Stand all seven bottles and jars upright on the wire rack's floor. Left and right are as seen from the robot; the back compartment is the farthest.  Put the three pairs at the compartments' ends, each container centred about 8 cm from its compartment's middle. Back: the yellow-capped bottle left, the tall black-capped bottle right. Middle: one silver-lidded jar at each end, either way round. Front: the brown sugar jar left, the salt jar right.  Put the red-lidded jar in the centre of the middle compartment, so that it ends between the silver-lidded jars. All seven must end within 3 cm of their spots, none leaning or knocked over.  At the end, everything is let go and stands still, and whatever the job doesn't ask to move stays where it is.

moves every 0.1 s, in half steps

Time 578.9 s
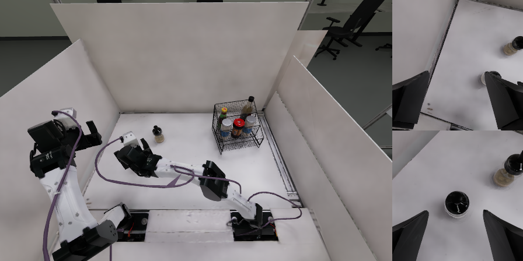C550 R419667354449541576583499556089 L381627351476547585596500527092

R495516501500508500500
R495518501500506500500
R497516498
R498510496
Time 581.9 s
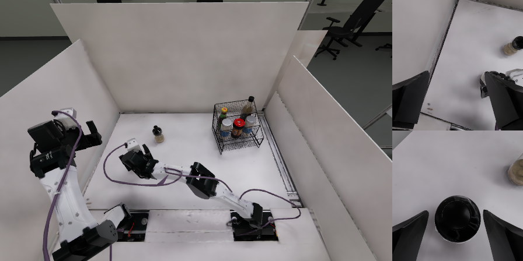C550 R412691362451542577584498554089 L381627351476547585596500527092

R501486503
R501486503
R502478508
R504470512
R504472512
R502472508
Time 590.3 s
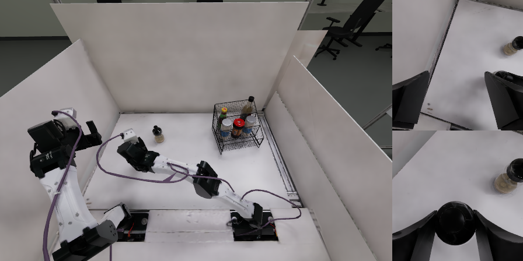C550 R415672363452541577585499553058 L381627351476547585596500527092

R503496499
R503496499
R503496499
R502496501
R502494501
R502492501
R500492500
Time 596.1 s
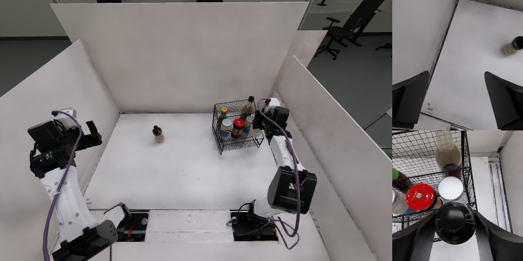C550 R584654397497541591600501502058 L381627351476547585596500527092

R497542505
R498548508
R499552506
R498560503
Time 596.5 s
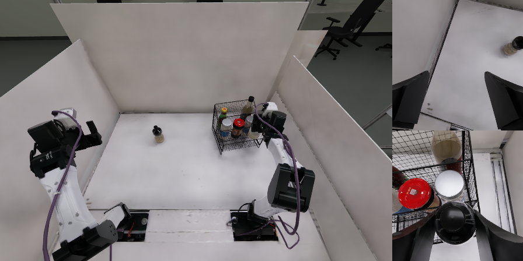C550 R584661398497540591600501503058 L381627351476547585596500527092

R498556499
R498548499
R499538497
R501538498
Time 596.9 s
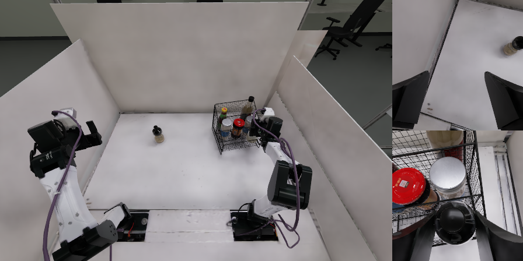C550 R583669397497540591600501503058 L381627351476547585596500527092

R501540498
R501532498
R501524498
R501520498
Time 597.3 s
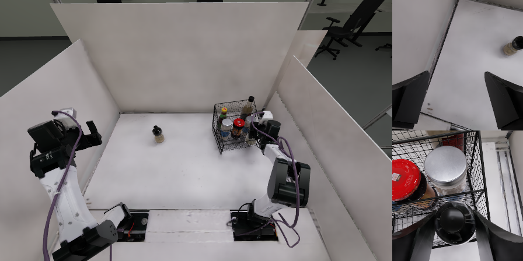C550 R583674397497540591600501503058 L381627351476547585596500527092

R501520498
R501522498
R501524498
R501520498
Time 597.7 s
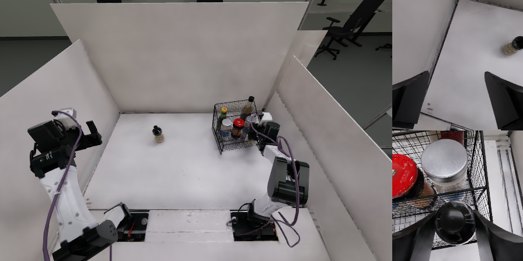C550 R583676397497540592600501503058 L381627351476547585596500527092

R501516498
R501508498
R501506498
R501506498
R501506498
R501506498
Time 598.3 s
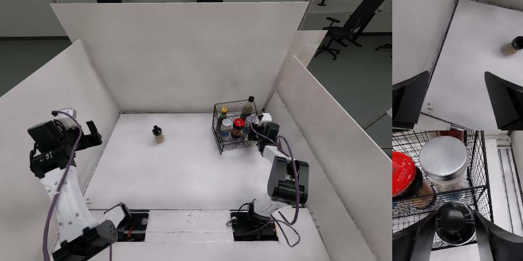C550 R583677397497540592600501503058 L381627351476547585596500527092

R501506498
R498506499
R498506499
R498506499
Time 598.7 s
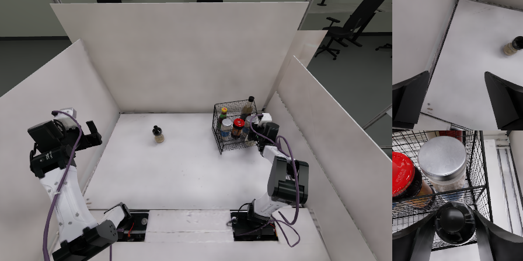C550 R584677397498540592600500502058 L381627351476547585596500527092

R498506499
R498506499
R498506499
R498506499497500501514
R498506499497500501511
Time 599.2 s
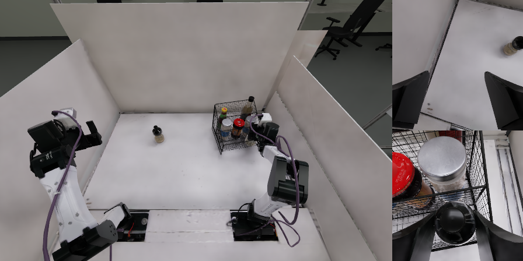C550 R584677397498540592600500502063 L381627351476547585596500527092

R499506497497500501510
R499506497
R499504497
R499504497
R498484487
R500462477
R497434451
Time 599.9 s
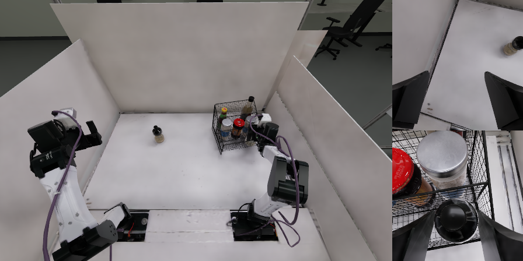C550 R583678396498543590600501502068 L381627351476547585596500527092

R497400432
R473382441505496499500
R450390455504492500500
R415402481499488502500
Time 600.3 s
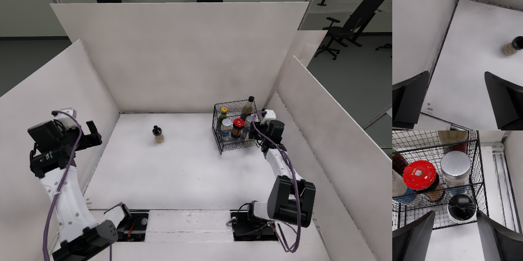C550 R579662389497539592600500504068 L381627351476547585596500527092

R387408494496486502500
R373402497496488502500
R376392497499490502500
R379398494500494500500
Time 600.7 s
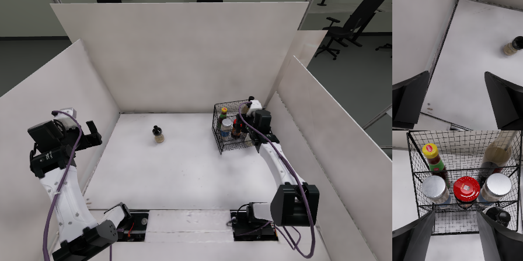C550 R556648391485539591599501516068 L381627351476547585596500527092

R378410496500494500500
R371444501497494498505
R368474506494496499505
R365494509492496498507
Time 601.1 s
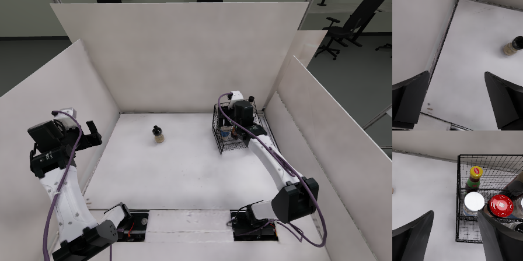C550 R531639392476538589597501526072 L381627351476547585596500527092

R366496512497496498500
R367486515501496498507
R366480516504496500505
R362476519504494500508
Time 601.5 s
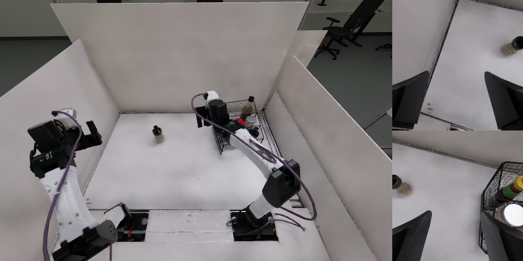C550 R506640393469540586594500534080 L381627351476547585596500527092

R362474519506494501505
R360476518503492502507
R360480518503492502500
R361496516502492501506
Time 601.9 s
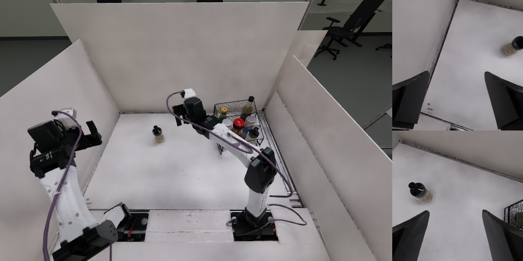C550 R480639396462537584591500541087 L381627351476547585596500527092

R364512515503492499500
R375546513501492498500
R385568512501492498500
R394586512503492499500
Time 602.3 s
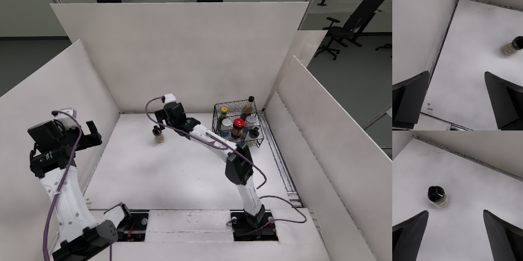C550 R458651397456540581588499548090 L381627351476547585596500527092

R395584518505492503500
R401568519509494508500
R406552520511494509500
R430522518512496512500
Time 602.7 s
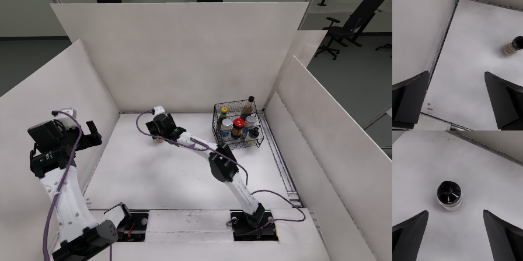C550 R443670398453543577585498552090 L381627351476547585596500527092

R447498517512498512500
R472474516512500512500
R485458517510502511500
R493456512511502509500
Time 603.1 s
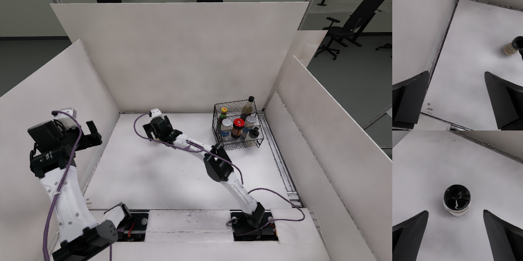C550 R438673399451540578585499553090 L381627351476547585596500527092

R495462511507502507500
R498472508507502504500
R498474508507502504500
R499476506505502503500
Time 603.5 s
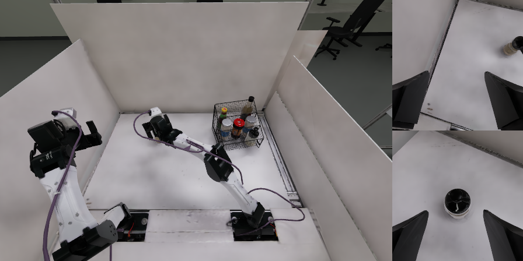C550 R438670399451538579585500553090 L381627351476547585596500527092

R500482504
R501488503
hold
hold
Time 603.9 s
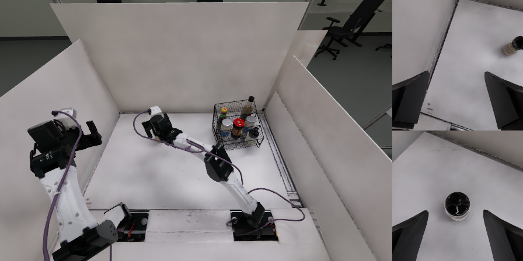C550 R438668400451536579585500552090 L381627351476547585596500527092

hold
R490502517
R479504534
R471518551
R477548554495498492500
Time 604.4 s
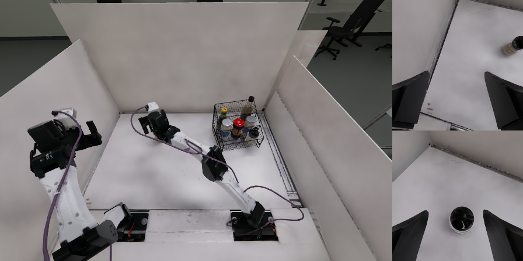C550 R431663405449529581585503552090 L381627351476547585596500527092

R493590538491498485500
R505622522487496483500
R516638508483496478500
R515622502489496487500
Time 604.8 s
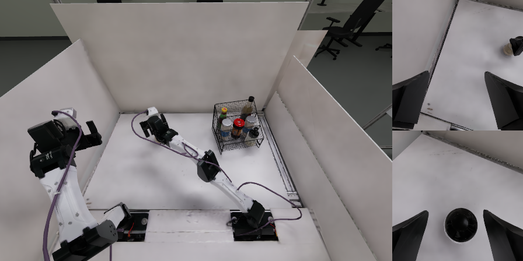C550 R431683408452538579585498552090 L381627351476546585596500527092

R512576500496496495500
R500494507507496511500
R491418518515498521500
R491404518515498521500
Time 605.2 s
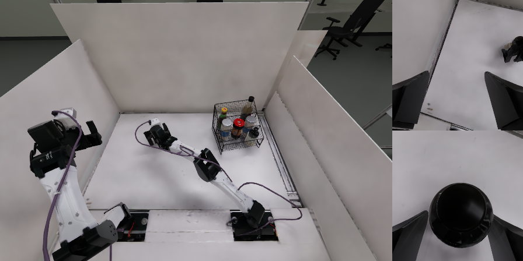C550 R431698407453542578585497553090 L381627351476546585596500527092

R500418512509498515500
R504428509507498511500
R506434506506498509500
R506438506505498508500
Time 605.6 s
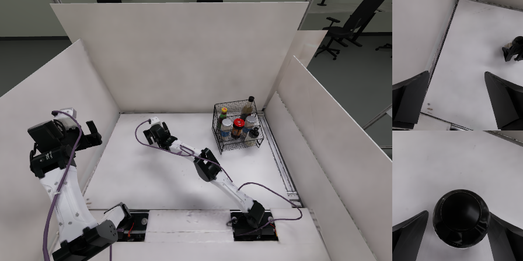C550 R431695408452540579585498553090 L381627351476546585596500527092

R506442506505498508500
R503452507503498507500
R502476504
hold
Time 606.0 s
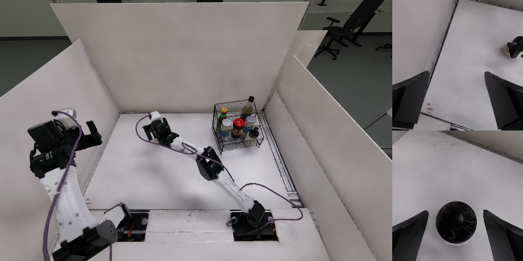C550 R432686409451535580585500553090 L381627351476546585596500527092

R498520496
R499522495
R499522497
R501520498
R501520498
R501520498
R501520498
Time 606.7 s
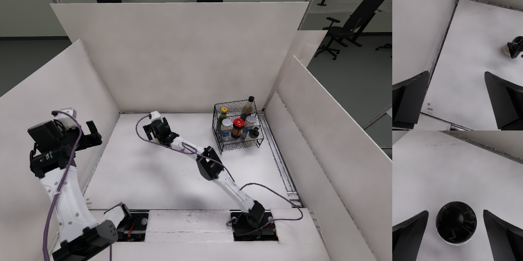C550 R432686409450535579585500553090 L381627351476546585596500527092

R501518498
R501518498
R500516500
R500516500
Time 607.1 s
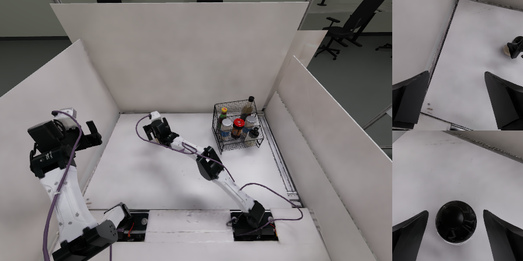C550 R432687409450536579585500553090 L381627351476546585596500527092

R500514500
R500512500
R500508500
hold
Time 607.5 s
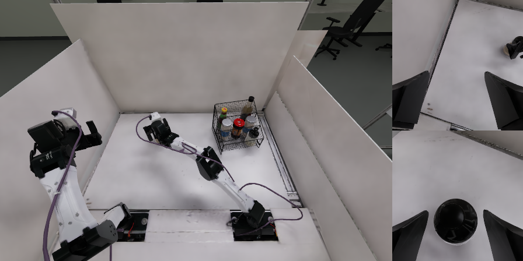C550 R432688409451537579585500553090 L381627351476546585596500527092

hold
hold
R499500502502500501460
R499500502502500501460
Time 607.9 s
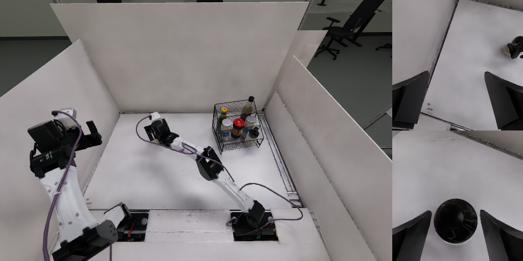C550 R432688409451537579585500553072 L381627351476546585596500527092

R499498502502500501460
R499498502502500501460
R499498502502500501460
R500500500500500500460
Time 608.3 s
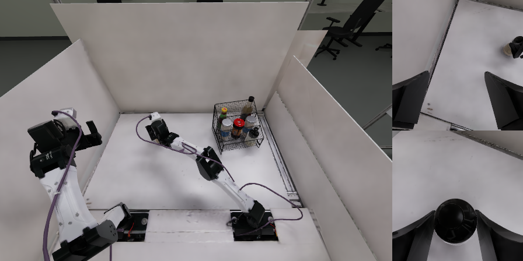C550 R432688409451537579585500553063 L381627351476546585596500527092

R501476498
R504452498
R517420484
R531388472
R536378468
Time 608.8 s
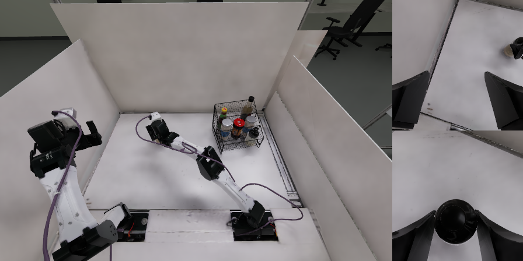C550 R434688407452540578585498553062 L381627351476546585596500527092

R536368468504500505490
R520374482508502510490
R510380492511502513490
R502384497512502515490
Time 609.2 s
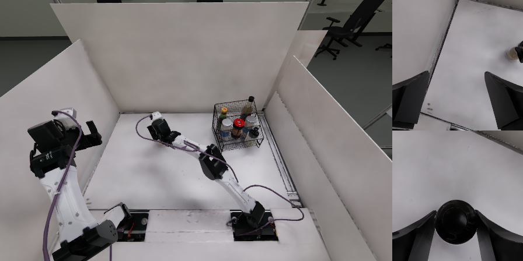C550 R437686404453545576584497554061 L381627351476546585596500527092

R502386497512502515490
R501384498513502517490
R500382500513502517490
R500384500513502517490
